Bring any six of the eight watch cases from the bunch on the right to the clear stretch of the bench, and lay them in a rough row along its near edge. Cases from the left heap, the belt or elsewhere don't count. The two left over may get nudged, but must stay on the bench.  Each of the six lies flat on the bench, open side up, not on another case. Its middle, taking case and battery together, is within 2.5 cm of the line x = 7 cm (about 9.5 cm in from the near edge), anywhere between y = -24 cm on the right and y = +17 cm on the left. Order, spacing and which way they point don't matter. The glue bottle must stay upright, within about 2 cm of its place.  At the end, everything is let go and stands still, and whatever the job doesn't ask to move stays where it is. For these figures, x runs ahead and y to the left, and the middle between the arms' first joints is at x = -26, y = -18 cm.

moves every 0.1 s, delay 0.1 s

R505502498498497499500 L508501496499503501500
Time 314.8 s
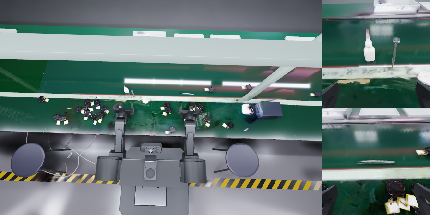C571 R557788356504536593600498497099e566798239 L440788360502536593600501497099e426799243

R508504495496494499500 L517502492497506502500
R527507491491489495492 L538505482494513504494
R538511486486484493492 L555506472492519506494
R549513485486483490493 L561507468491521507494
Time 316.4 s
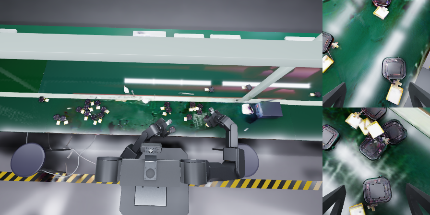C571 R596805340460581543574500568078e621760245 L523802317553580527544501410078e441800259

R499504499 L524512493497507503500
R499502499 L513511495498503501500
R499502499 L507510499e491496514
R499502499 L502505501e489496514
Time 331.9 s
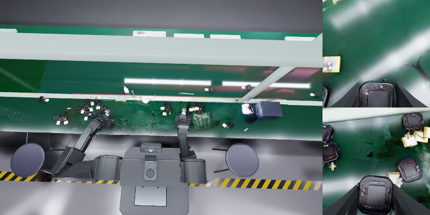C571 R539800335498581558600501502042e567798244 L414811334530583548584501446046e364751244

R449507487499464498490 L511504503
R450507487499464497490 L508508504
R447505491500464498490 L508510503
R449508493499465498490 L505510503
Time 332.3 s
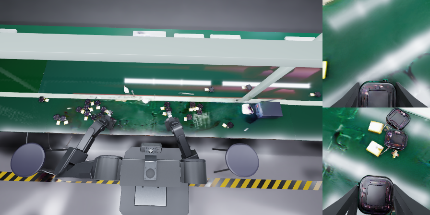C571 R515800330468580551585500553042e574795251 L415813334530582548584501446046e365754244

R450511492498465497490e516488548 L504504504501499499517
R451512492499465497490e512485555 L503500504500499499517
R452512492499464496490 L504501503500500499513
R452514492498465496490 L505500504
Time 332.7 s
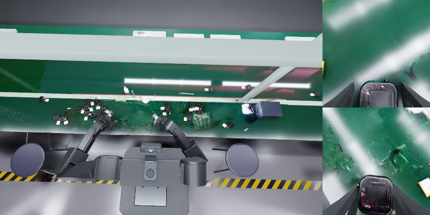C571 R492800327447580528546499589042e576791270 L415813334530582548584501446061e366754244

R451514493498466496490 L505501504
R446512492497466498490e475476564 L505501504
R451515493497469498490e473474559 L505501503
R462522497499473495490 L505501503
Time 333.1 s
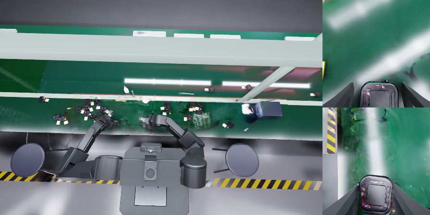C571 R471801323441580501497497600042e569784291 L415813335530582548584501446061e366755244

R474529497497483496490 L504501502
R483533496497489496490 L502501501
R497531498497496497490
R502526501497500497490
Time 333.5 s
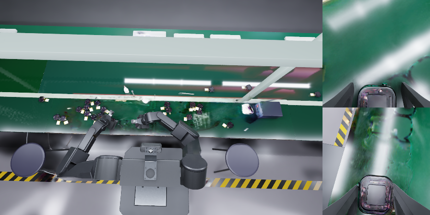C571 R462809322442581488478498598042e561779301 L416813335531582548584500446061e366755245

R503519500498501498490
R503516498498500498490
R502510496498500498520
R502507496498500498520
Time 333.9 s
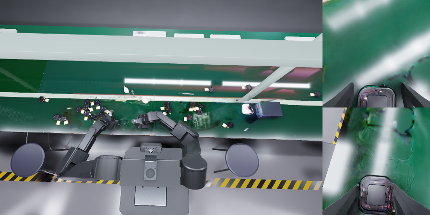C571 R462812323442581488478498598047e561779301 L416813335531582549584500446061e366756245

R501506495498500499514
R501507495
R501507495
R501506495
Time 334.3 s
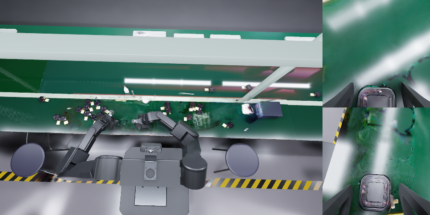C571 R463812323443581488478498598060e561779301 L416813335531582549584500446061e367756245

R501506495
R501506496
R501505497
R501505498
R501504498
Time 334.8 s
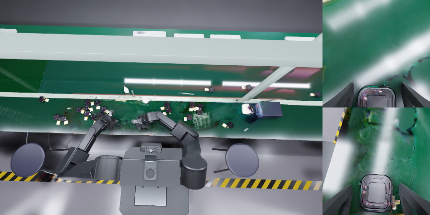C571 R463813323443581488478499598060e561779301 L416813335531582549584500446061e367756245

R501502498
hold
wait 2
R503493501500500499505 L500492503500500500505
R505485503500500500505 L500485506500500500505
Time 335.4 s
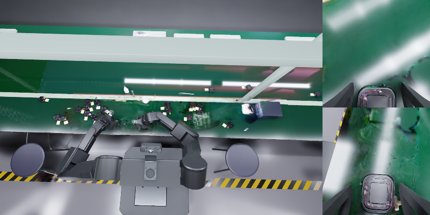C571 R463813322445582487479501598062e561779301 L416813335531582548584500446063e367756245

R510474508501503501500 L508475509502500500505
R517468513502506501500 L516468509
R540472526504513502500 L540471514504500498500
R557479534504520501500 L560479519506499497500
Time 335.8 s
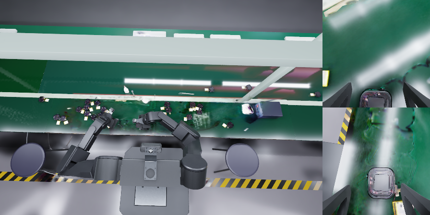C571 R469806325443582491487502599065e568779298 L420805340527583549586502450067e370760249

R569489535503523500500 L576490518505501495500
R565495526501521501500e554492476 L575494515504502495500
R562495525501521501500e549490477 L566493519504500497505
R564493529502521500500 L565494518504499497505
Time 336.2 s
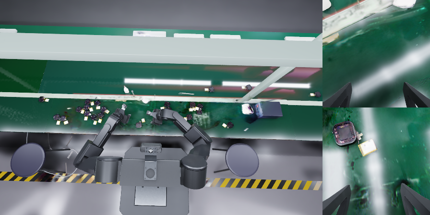C571 R495804337445583510520501598065e586776290 L446804347528580554587502452068e385775260

R564494529502522501500 L567495518504500496500
R563495527502521501500 L565499517502500497500
R564495527501521500500 L561501519502498498500e556524528
R565494529501522499500 L561501519502498498500e558520526
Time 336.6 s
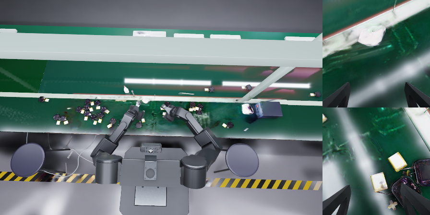C571 R520804348450582527549501587065e599773281 L472802355529575559589502454071e405786272

R565494530502522500505 L562503518501498497500
R567496529501523500505 L561502519501498498500
R569498529500523499500 L560502519501498499506
R568497529500523499500 L560502519501498499506
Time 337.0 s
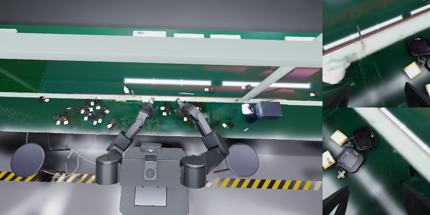C571 R544803359461582542573500568069e607769274 L497801362529572563590501457073e428791282

R562499527500521500500 L554506517
R556502524500518500500e505498493 L547509515500499500500
R541507516500513500500e501501495 L529514511500498500500
R527510511500509500500 L518518506
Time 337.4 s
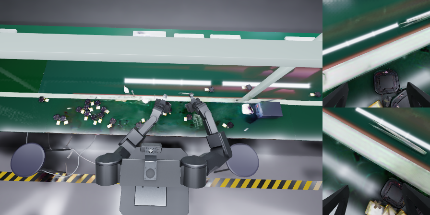C571 R565803368471581551587501549069e610768272 L517802368530570565591499458076e444790288

R514511504500504499500 L504518502
R507510502 L499515501e494497505
R503506501 L498508500e493497505
R502502501 L496505500
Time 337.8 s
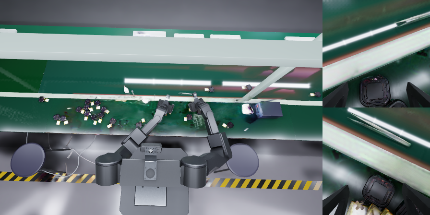C571 R568807368474582551589500545069e610768271 L522806367531571563590498457076e448789290

L489505503
L488505503
L488505503
R500499502 L488505503
L491504502
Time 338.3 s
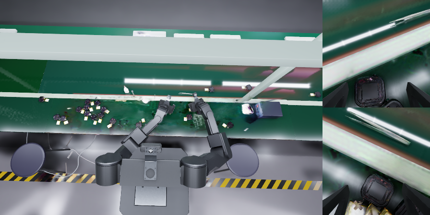C571 R569807368474582551589500545069e610768271 L521807368530571564591499458076e447789290

L495502501
L498501501
L498501501
L498501500
hold
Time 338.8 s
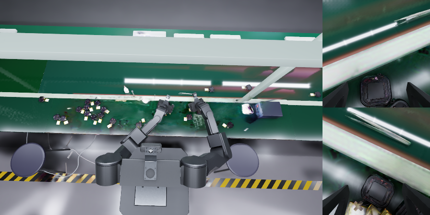C571 R568807368474582551589500545069e610768271 L520807368530571564591499459076e446789290

hold
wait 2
R500504501500501500505 L500507500
R500510502500501500505 L500514501501501500500
R499513501 L499517500
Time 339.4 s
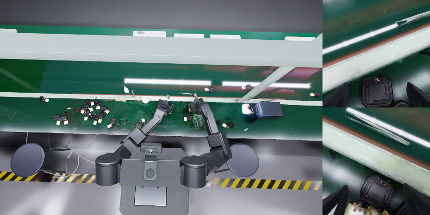C571 R568808369474581552589500545073e609769271 L519808370530569566591500458076e446789290

R500514499 L499518498
R500512497 L501516496e495498503
R498512496 L501515495e495498504
R498513495 L500512497
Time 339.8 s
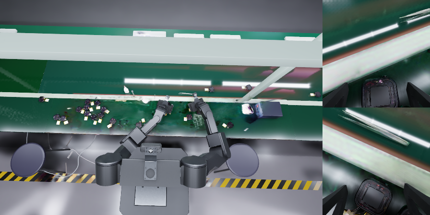C571 R569811370475581553590499544073e608769271 L519812370530569566591500459076e445789290

R497513495 L500511498
R498513495 L500513497
R498511495 L499514497497501502500
R498509494498499500461 L499514496497501502460
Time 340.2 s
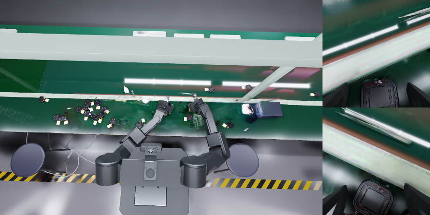C571 R569813371475581553590500544073e608770271 L519813370531568567591500459076e445789291

R498508495498499500461 L499514496497500502460
R498508495498499500475 L496512498497499502473e495496506
R498507495498499500485 L496512497497499502489e494496507
R498498495498500500485 L497504496498501503489
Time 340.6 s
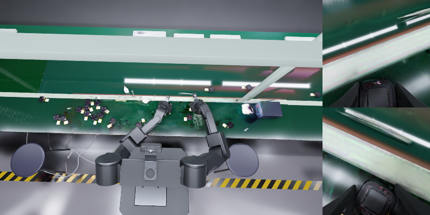C571 R569813371474581553590500544050e608770271 L520813370531568566591500458047e444788292

R499489495498500500485 L497494497498500502489
R498478496 L498483497
R499469500 L500473499
R501470502503499500490 L504472501502502499490
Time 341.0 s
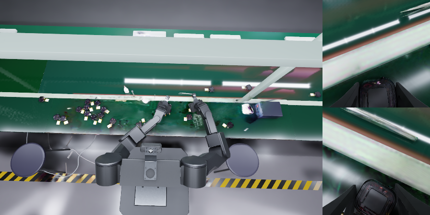C571 R567811368473583549589502545050e608770271 L517812368527573563591501460047e443787294

R505473505504500499490 L507471503504502498490
R504479505504500500490 L506479502503501498490
R503482506504500500490 L506487500502501498490e497495507
R504485505 L506490500502501498490e497495507
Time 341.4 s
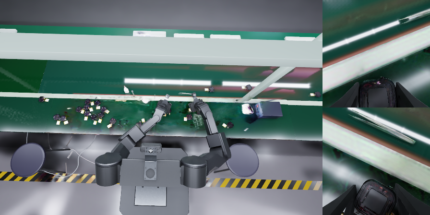C571 R567807368474583550589502545050e609769271 L518807369528572563592500460047e443786295

R505486505 L506489501503502499490
R505486505 L505489500502502498490
R505486505 L505489500
R503488505 L504491501
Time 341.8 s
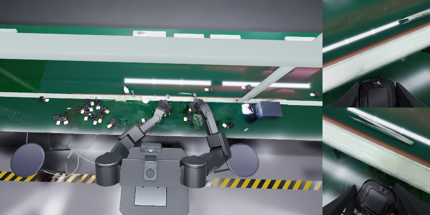C571 R568806368474582551589500545049e609769271 L518806369529571564591500458047e442785296

R501492504 L503495501
R500496501 L502499499
hold
hold
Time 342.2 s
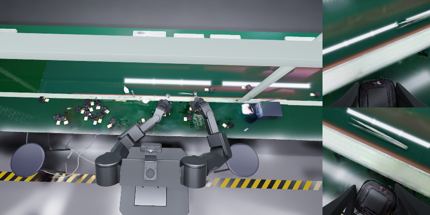C571 R568804369474581552589500545049e610768271 L519805369530571564591500458047e442785297

hold
hold
R491500496500499500490 L491500496500499500490
R483500493500497500490 L482500493500498500490
R457502481499494500490 L457501482500496501490
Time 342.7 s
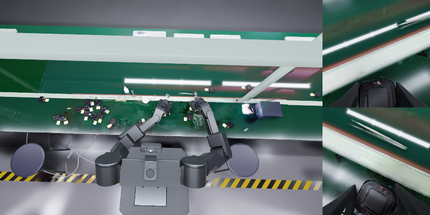C571 R567802369474581553589499545049e608769271 L516803369530570565591500459047e437786294

R437506472499492500490 L440506471499494500490
R416509464499488502490 L429506467500493500490
R414510461498488502490 L430502469500493500490
R422506464499489502490 L435496470501494499490
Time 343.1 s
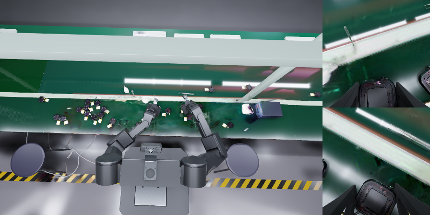C571 R543802360471582550585498553049e601775272 L490805359523571567594501467047e419787283

R422505464499489502490 L434497469500494499490
R423506463498490501490 L433500468499494499490
R421506462498490502490 L432500469500493500490e454490446
R423504463499490503490 L432499469500493500490e457486444
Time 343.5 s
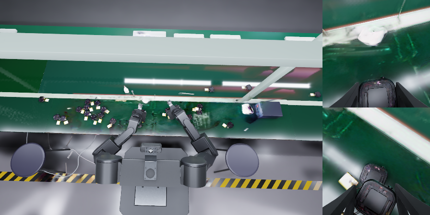C571 R516802350465582546578498562049e588783275 L463804348517570569597501475047e398784267

R424505462498490502490 L433501468499493499490
R432509465498491501490 L437504472500494501490
R436512467498491502490 L443508476500494502490
R457522475497494501490 L462517481499496501490
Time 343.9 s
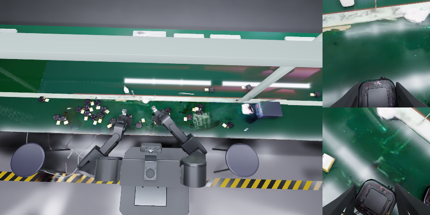C571 R491803339459581543571498571049e574790276 L439805338512569571599500483047e383776250

R471530481497496500490 L475523486
R488531489497499498490 L487524493
R492528490496499499490 L488525495497497502490
R493519492e498501497 L493519497498498502490
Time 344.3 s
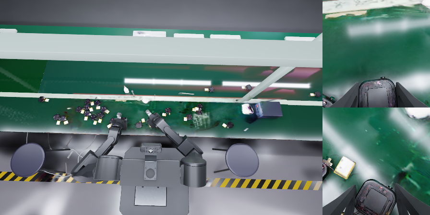C571 R485810337458581541569499572049e569792275 L434810336512568572599500484047e379773243

R494516491e499501498 L497518495497499501490
R496511492498499499515 L498512496497499500516
R498507494498500499515 L498508495497499500516
R498506494498499499512 L499506496498499500513
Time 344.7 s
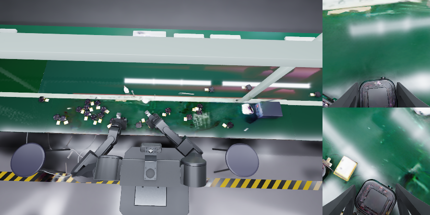C571 R484812336458581541569500572062e569792275 L432812336511569571599501484059e379773243

R497506495 L500506496
R497506495 L500506496
R497506495 L500506496
R497506495 L500506496
R497505495 L500506496
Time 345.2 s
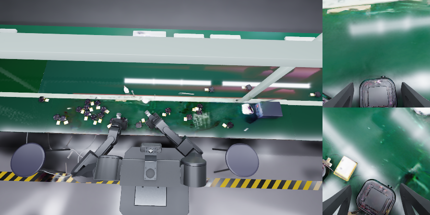C571 R484812336458581541569500573063e569792275 L432812336511570571599501484061e379773243

R498504496 L500504498
R499503497 L500503499
R500503498 L500502500
R500503498
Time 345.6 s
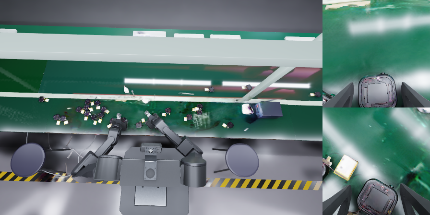C571 R484813336458581540569500573063e569792275 L433813335511570570599500485061e379773242

R500502498
hold
hold
hold
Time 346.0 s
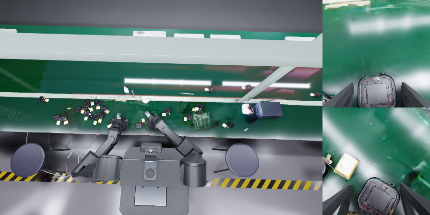C571 R484814335458582540569500573063e569792275 L433813335511570570599500485061e380773243

hold
R501492502500500500505 L500493503500500500505
R504484503500500500505 L500485506500500500505
R511474506502499501505 L511475508501505501505
R516465510503498501500 L521466511502509501500
R540467516505495501500 L546466517503519501500
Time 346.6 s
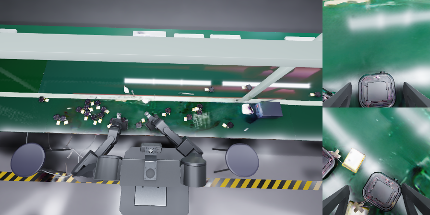C571 R486810332457584534566503575069e574790275 L435810335512574566598500482067e380773247

R556474519506492501500 L565473520503527502500
R572487519505493498500 L571482521502529502500
R568489518504492499500e565460501 L572490520500529502500
R564488518504492499500e558458500 L569497519498528503505
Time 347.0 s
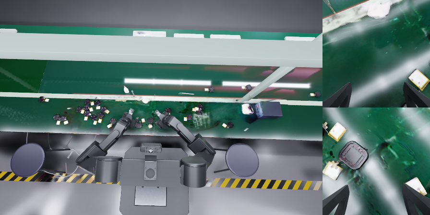C571 R507805334450582527553504585069e594779275 L463804341535575556583502444067e386775265

R567491520504492498500 L567496521499527503505e533506557
R568494520503493498505 L568496521499527502500e538502558
R570496519503494497505 L568497521498526502500
R569494520503494497500 L566497522499527504500
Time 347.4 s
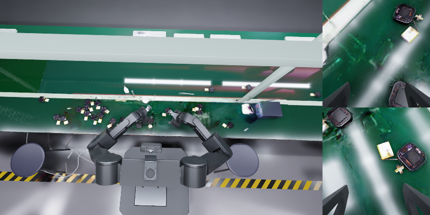C571 R531804336445581521539502592073e612764272 L491804345552578534553502415071e401776287

R569493520502494498500 L565495523499527504500
R562495520502495498500 L558499521498523504500
R558498519502496498500 L551503520498520504500
R540502516502498499500 L532509515499513503505
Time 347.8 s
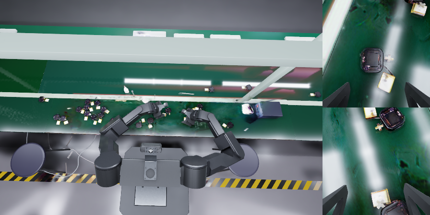C571 R552804337442580513525503597073e621753271 L517803350558581511518500402071e418771307

R530505516502501498500 L518512514500507503505
R515504511 L504512508500503503500
R508503511503502499500 L499510507
R503498510503501499500 L500501505
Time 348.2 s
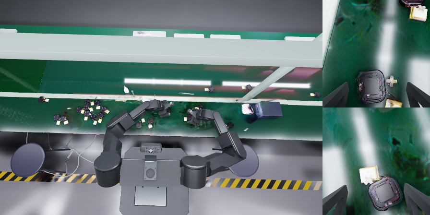C571 R560808339444582513525502597073e622751270 L521809353557582506513498401075e426768313

R500496507 L500498503
R499495507 L501496502
R498495506 L501496502
R498495506 L501496502
R498495506 L501496502
R499495505 L501495502
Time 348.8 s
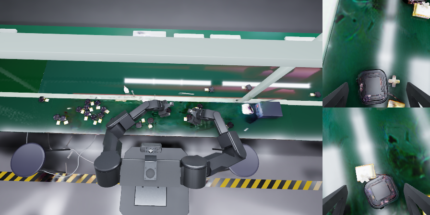C571 R560808340444582514526501597073e622751271 L521810353556582506513498401075e426768313

R500496504 L501495502
R500499502 L501497501
hold
hold
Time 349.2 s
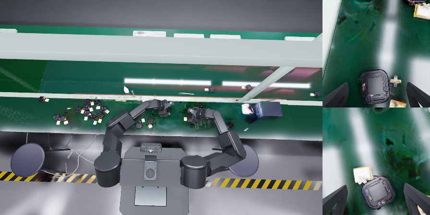C571 R560807341444582515526500597073e622751271 L521808353557582507513500401075e426768313

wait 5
R501504500500498500500 L500505500500495499500
R502509500500495500500 L500510500500490499500
R501510501499497501500 L501514494499493499500
R500510502 L501518490497498499500
R501510500 L500513494
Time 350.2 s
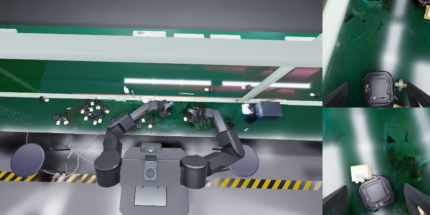C571 R561811342444582513521500598073e620752273 L522811354557581513520502402075e426769312

R500509498 L498513498
R500508498 L496516499
R500508496 L496517497498499501500
R499508496 L497516496498499501500
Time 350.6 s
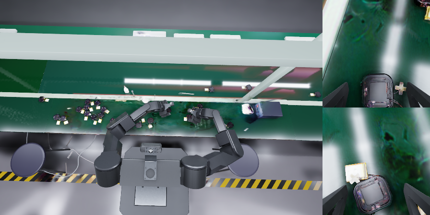C571 R561813343444582513522499598073e620753273 L522812355557581514521503402075e426770311

R500508495 L497515495497499501500
R500507494499500500461 L497514495497499502460
R500506494499500500461 L497513496497499502460
R499506493498500500475 L497512496497499501474
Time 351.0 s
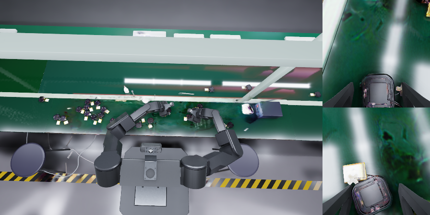C571 R561813343444582514522498598048e619754273 L523813355557581514520502402043e426770311

R499506492498500501487 L497511496497499501493
R498497492498499501487 L496502496497499501493
R499488492498500500487 L496493496497499501493
R500479495 L497483498
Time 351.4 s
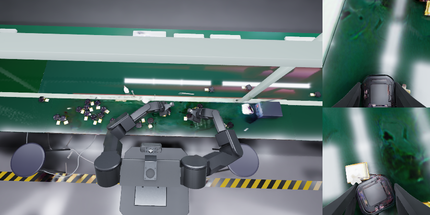C571 R560812343443581513523500597048e620753273 L522813354555583512520501402043e427770311

R502473496 L499474499
R504477498 L498476502
R502482499 L497480504
R501491497 L496488505
